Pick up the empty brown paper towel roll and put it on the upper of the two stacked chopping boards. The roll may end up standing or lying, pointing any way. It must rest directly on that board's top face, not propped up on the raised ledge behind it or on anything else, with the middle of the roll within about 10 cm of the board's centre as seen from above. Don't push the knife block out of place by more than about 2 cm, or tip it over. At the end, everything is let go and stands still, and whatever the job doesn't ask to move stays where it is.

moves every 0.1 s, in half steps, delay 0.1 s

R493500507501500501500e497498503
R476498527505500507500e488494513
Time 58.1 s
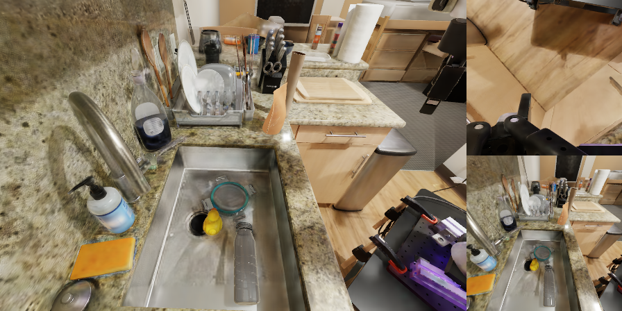C544 R614550348518598499433512427087e682471259

R446494559509500517500e476486529
R417490595513502525500e458478549
R392484631516504533500e442472569
R375480665520506540500e426470590
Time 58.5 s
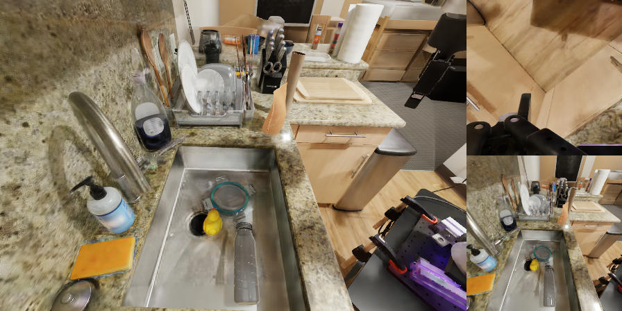C544 R606549356509599506432511428087e679469262

R368476693523508543500e417470606
R370474714528510544500e412476620
R378472727530510544500e411484627
R391470733532512542500e413492632
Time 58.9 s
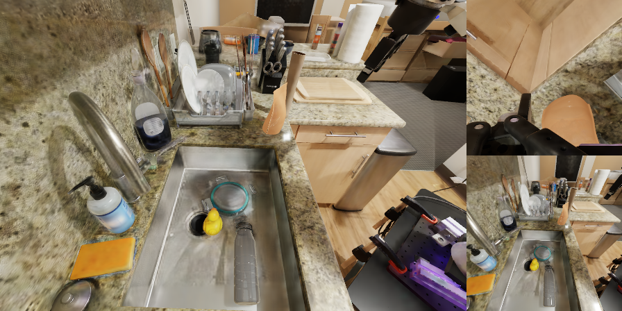C544 R588545383487597521427506432087e670466275

R409470731533514541500e417502630
R430470720533514535500e424510623
R447474701531514531500e433516612
R463476675528512526500e444520598
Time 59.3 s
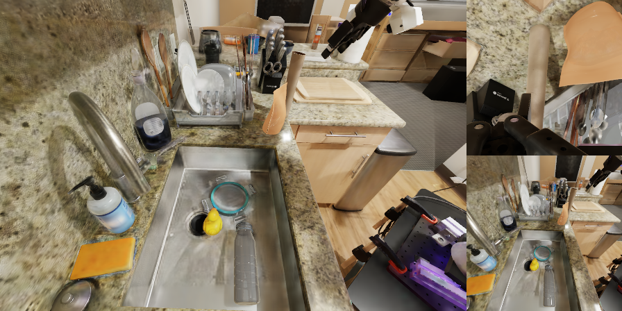C544 R575540415470587540421502439087e659465291

R474480639525510520500e457520580
R483486598518506513500e470516557
R489490557509502508500e482510535
R493490531504500504500
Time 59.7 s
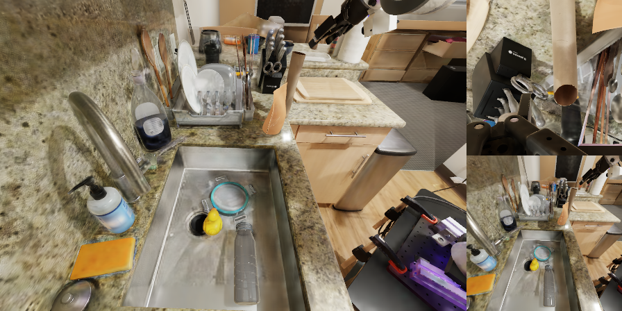C544 R572539434465578552418501443087e653467302

R495490517
R496490510
R498494509
R498496509
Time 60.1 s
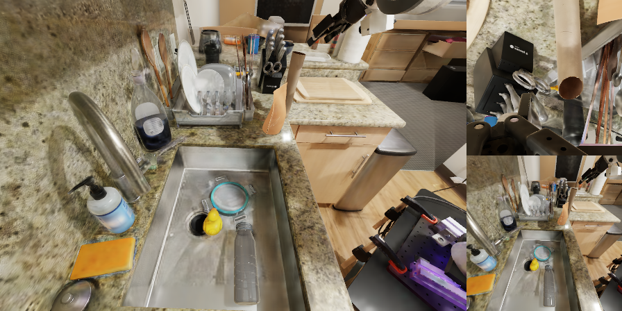C544 R572538436465577553417500444087e652468303

R497498506
R497500506
R497500503
hold
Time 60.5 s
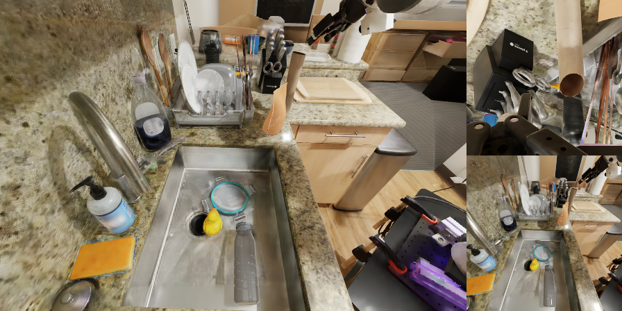C544 R572537437464577553418500443087e652468304

hold
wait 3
R489524515
R480548528
R477552531
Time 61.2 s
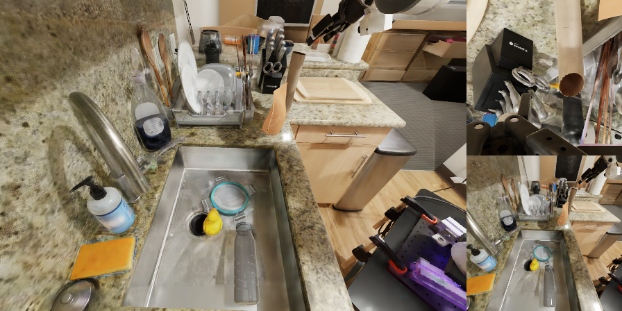C544 R571538437464577553418500443087e651469305

R471564541500498500500
R470564545
R470560545
R476544535
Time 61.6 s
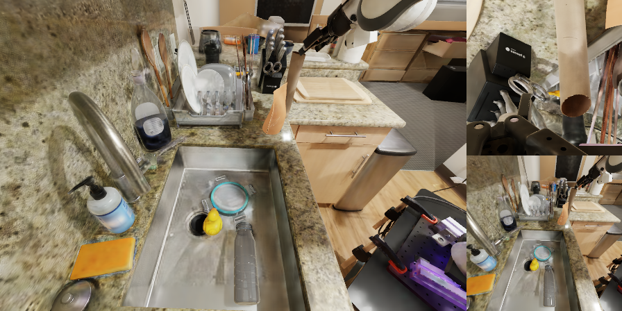C544 R568548442464577552418500443087e647471311

R477534531
R480528525
R481524524
R484522521
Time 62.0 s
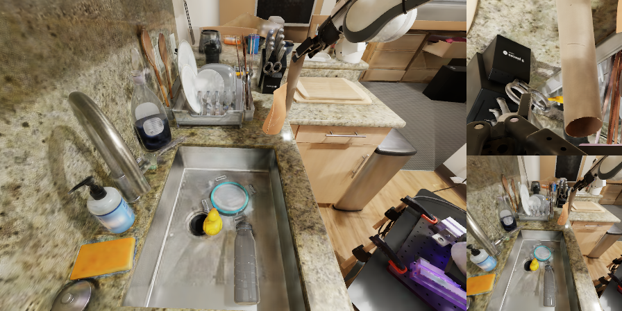C544 R565554446464577552418500443087e644475317

R487520518
R488514513
R489512512
R488510510
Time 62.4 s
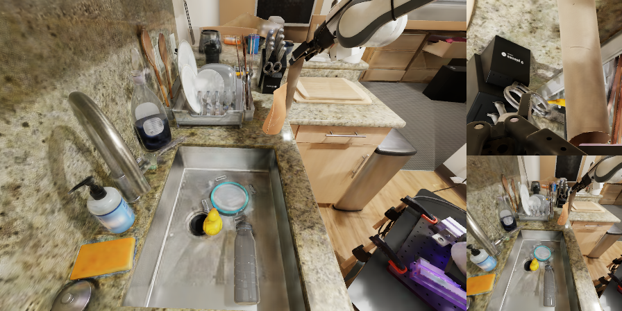C544 R563557449464577552418500443087e642477320

R489512512
R489512509
R490510508
R493504505
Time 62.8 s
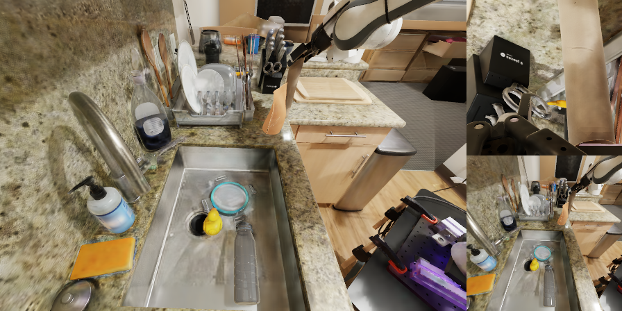C544 R562559450464577552418500443087e641478322

R496500502500498500460
R497498500500498500460
R497498500500498500460
R499500499500498500460
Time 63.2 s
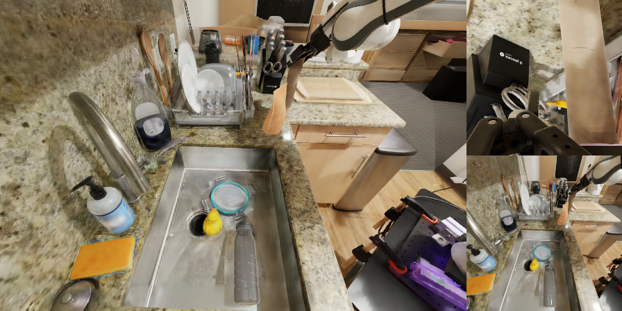C544 R562560451463577552418500442071e641478323

R497500497500498500460
R499502499500500500460
R499502499500500500460
R500502500500500500462
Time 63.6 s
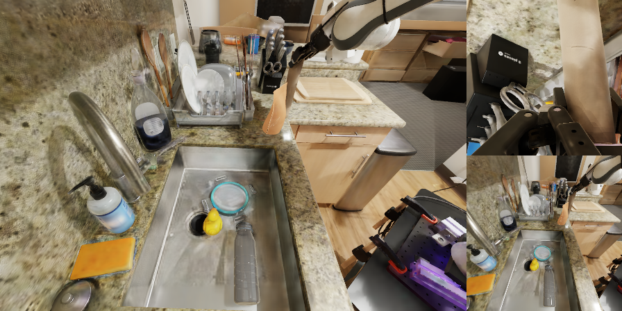C544 R561559451463577552419500442032e641478323

R500500500500500500472
R500500500500500500473
R500500500500500500473
R500500500500500500473
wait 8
R501484501
R504468504
R521446516
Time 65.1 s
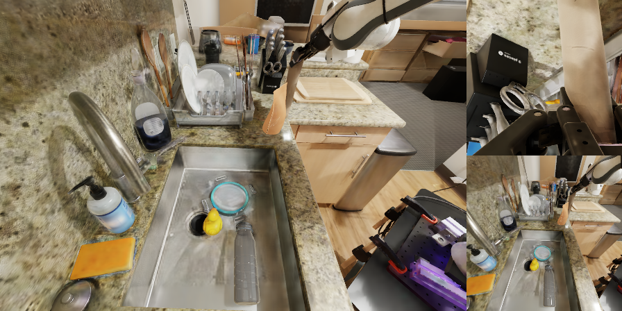C544 R561559451463576552419500442026e641478323

R539430525
R560430535497504497490
R570434539497508497490
R571444538496510499490
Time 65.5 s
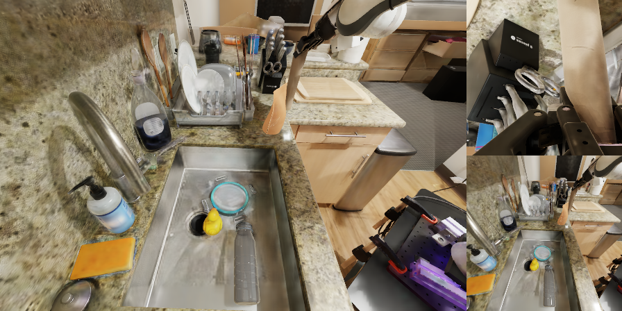C544 R566551457463576554418500443026e643478323

R573458539496510499490
R574466543497510497490
R576470545497510497490
R575476549497512497490
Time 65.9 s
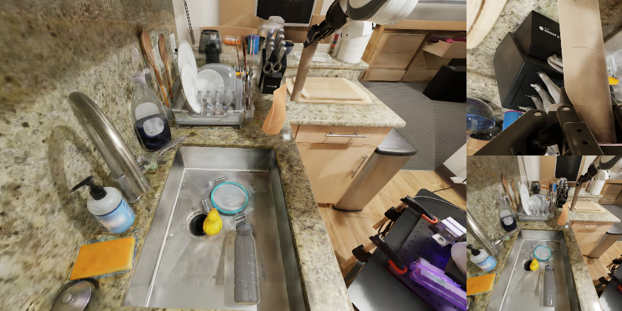C544 R577544465466576556415500448026e645478324

R576480553496512499490
R573486556496512499490
R572490560496512499490
R572492563497510497490
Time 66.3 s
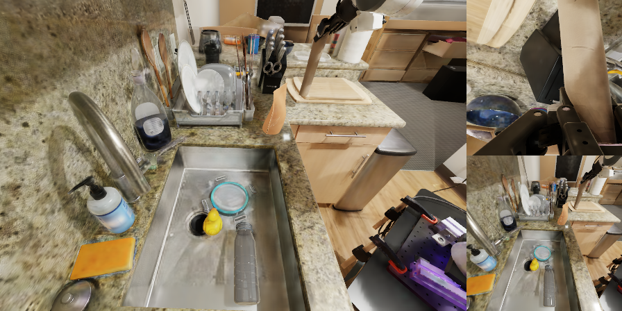C544 R589541472470576558411500454026e647478326

R571494562497510497490
R572494563497510497490
R572496563497512500490
R570496563497512500490
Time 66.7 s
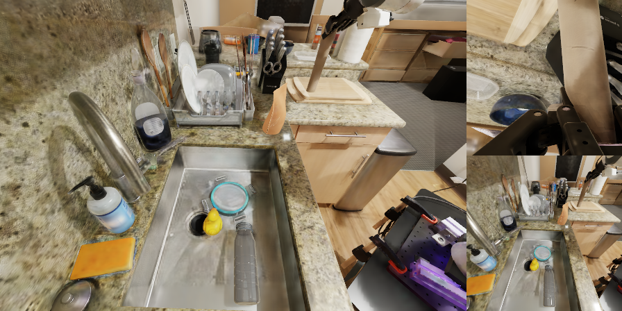C544 R600540481473576559409500459026e649481331

R571500565499512499490
R571502565497510497490
R570502563497510497490
R571504565497510497490
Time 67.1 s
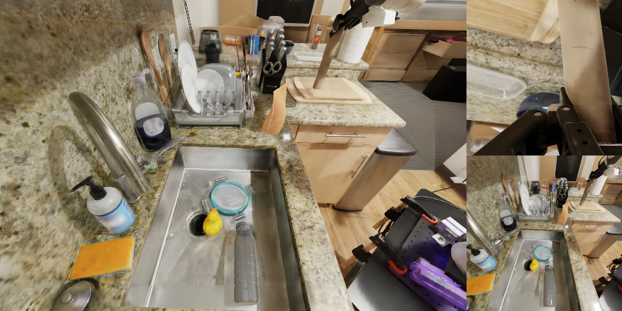C544 R611540490477576561406500465026e650485336

R573506566499512499490
R570508566499512499490
R570512566497512500490
R568514565497510500490
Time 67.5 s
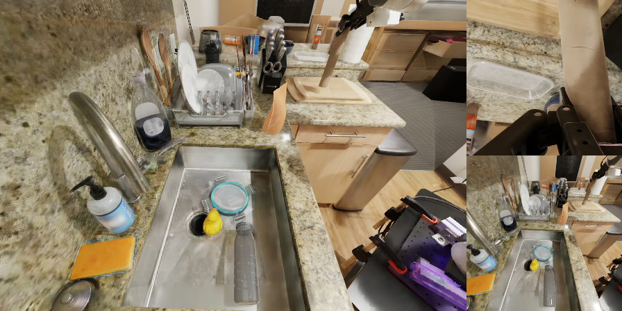C544 R623541499481576562405500470026e652491342

R562512562499510499490
R546508547499508499490
R534510539
R527512533
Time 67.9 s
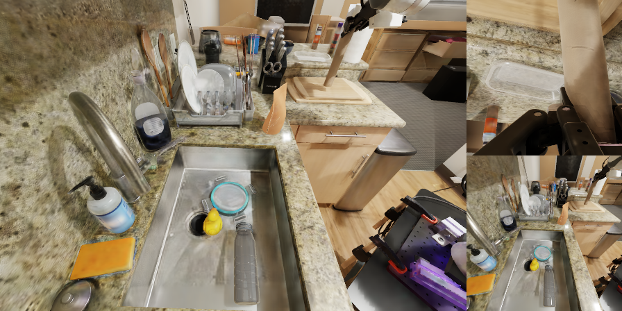C544 R632544507483576563403500474026e654497348

R525512529
R524510524
R519508520
R512504514
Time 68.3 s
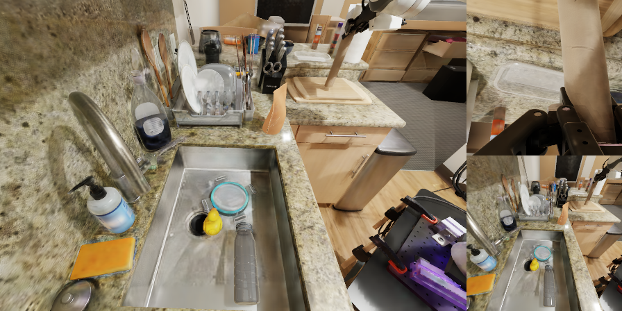C544 R636546511484576563403500476026e655502352

R508506510
R505508507
R506512505
R507514507
